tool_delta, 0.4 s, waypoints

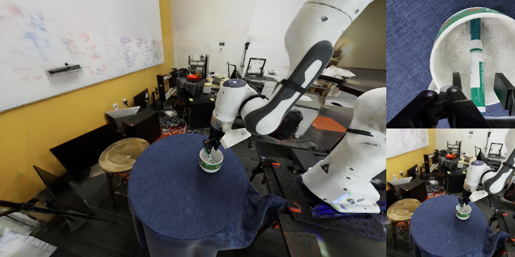R 110 441 443, -7 99 12, -84 0 -54, 41. Camera 557, 2 58 82, 100 -3 0

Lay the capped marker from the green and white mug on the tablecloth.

R497505546499500500501
